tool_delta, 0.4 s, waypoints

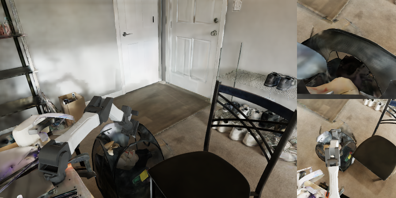R -140 785 1049, 24 76 60, 93 -1 -37, 49. Camera 564, -2 44 90, 100 4 0

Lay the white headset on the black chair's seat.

R504498480501501500508
